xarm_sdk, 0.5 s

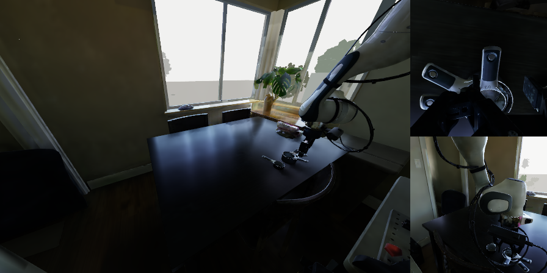R 432 -270 96, 0 3 -100, -13 99 3, 56. Camera 186 503 504, 79 -41 -46, -47 -89 0
arm.set_servo_cartesian([432.0, -269.5, 95.9, 178.5, 0.1, -172.6])
arm.set_gripper_position(543)

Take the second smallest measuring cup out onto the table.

arm.set_servo_cartesian([429.8, -278.9, 95.6, 180.0, 0.0, -171.7])
arm.set_gripper_position(542)
